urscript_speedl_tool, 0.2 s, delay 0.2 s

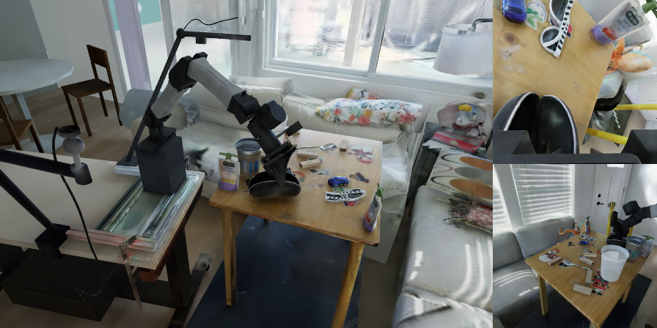R 97 554 763, 57 70 -43, 11 -58 -80, 33. Camera 629, 0 54 84, 100 0 0

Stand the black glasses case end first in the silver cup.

speedl(in_tool([-0.005, 0.004, 0.002, 0.00, 0.00, 0.00]), a=5)
rq_move(138)
